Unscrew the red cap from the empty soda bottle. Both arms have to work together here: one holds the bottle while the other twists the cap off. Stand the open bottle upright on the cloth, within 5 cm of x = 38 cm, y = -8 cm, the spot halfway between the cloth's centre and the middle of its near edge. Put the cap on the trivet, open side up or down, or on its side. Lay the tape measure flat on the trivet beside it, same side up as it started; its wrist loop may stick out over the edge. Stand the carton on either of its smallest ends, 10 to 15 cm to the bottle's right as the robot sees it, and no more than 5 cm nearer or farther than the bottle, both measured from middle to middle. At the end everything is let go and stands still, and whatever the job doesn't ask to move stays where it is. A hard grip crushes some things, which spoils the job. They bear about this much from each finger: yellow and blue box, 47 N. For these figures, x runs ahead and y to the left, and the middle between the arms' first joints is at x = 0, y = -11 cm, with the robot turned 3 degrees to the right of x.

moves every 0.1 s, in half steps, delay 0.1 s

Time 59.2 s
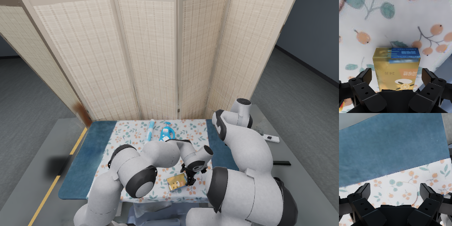C545 R591705389500600500465500406085e551610281 L517767349460590486532499405085e461634311

L486532496
L488530497
L489524498
L494516498
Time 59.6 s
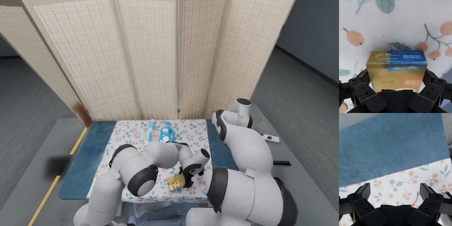C545 R591705389500600500465500406085e551610281 L514772348460590486532500405085e462635312

L499504502
L501500503
L501498503502502501491
L502498501502502501491
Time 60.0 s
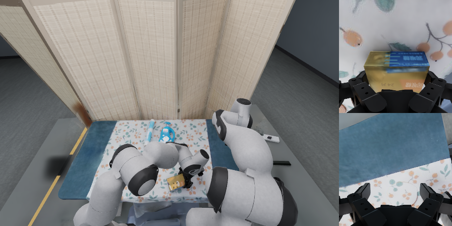C545 R591705389500600500465500406085e551610281 L514773348460591486532500405084e462636313

L500498500500500500494
hold
hold
hold
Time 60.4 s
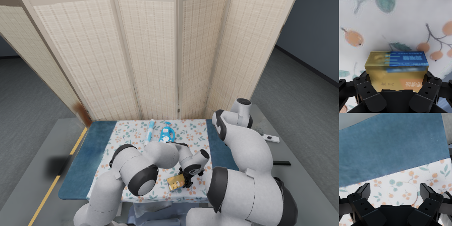C545 R591705389500600500465500406085e551610281 L514773348460590486532500405076e462635312

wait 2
L500484500501502498500
L500468500502502494500
L499432502504502483500
L495410504504502472500
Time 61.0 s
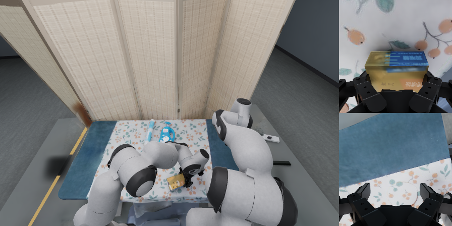C545 R591705389500600500465500406085e551610281 L515767348464593488530500405076e457630308

L487412508509504458500
L483428511510506449500
L481448514511506440500
L482452517511506436500
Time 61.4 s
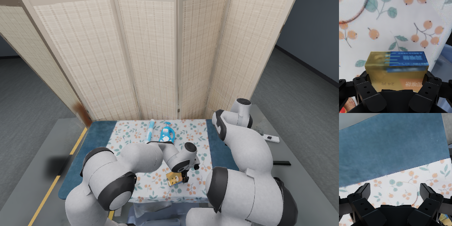C545 R591705389500600500465500406085e551610281 L514753351493600495526497404076e444619297

L488466514510508442500
L490482505506506461500
L501488506503504466500
L500484512505504467500
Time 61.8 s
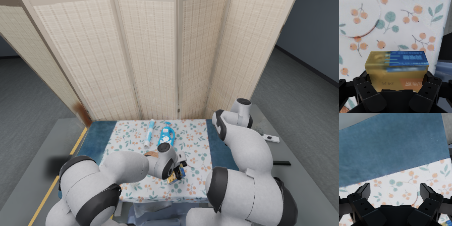C545 R591705389500600500465500406085e551610281 L510747354528596501521495402076e436613287

L492486512504504464500
L492490509507504467500
L495488511506506461500
L500486512507504464500
